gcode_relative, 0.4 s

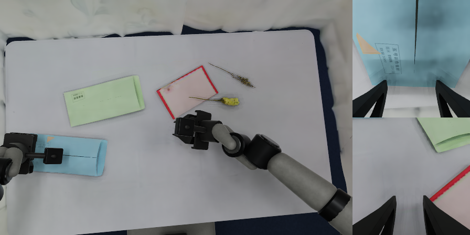R 441 -30 57, 14 73 -67, 98 -18 1, 32. L 407 408 19, 3 18 -98, -99 15 -1, 59. Camera 414 17 742, 9 -7 -99, -7 -100 6

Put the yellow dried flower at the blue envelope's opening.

T1 G91 G1 X15.8 Y-42.3 Z0.7 A-0.1 B0.3 C-0.2 S33.7
T2 G91 G1 X0.0 Y0.0 Z0.2 A0.0 B0.0 C0.0 S58.3
